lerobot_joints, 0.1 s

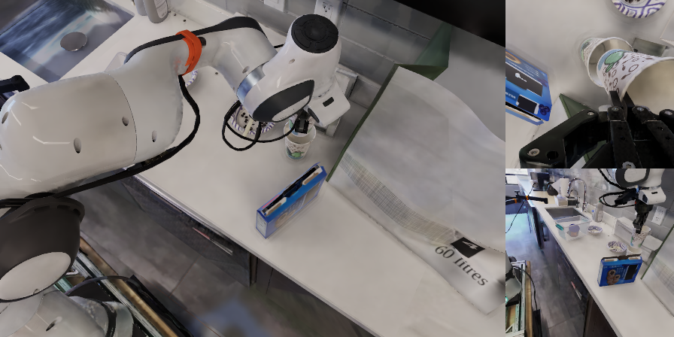R joints 10 9 -20 -107 13 129 43, 654 -79 249, 25 9 -96, 84 48 26, 6. Camera 201 -308 949, 35 29 -89, 66 -75 1
{"j1.pos": 9.9, "j2.pos": 8.8, "j3.pos": -20.0, "j4.pos": -107.1, "j5.pos": 13.4, "j6.pos": 128.7, "j7.pos": 43.2, "grip.pos": 7}

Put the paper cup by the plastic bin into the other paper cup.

{"j1.pos": 8.6, "j2.pos": 10.6, "j3.pos": -19.8, "j4.pos": -104.2, "j5.pos": 16.2, "j6.pos": 126.8, "j7.pos": 39.9, "grip.pos": 8}
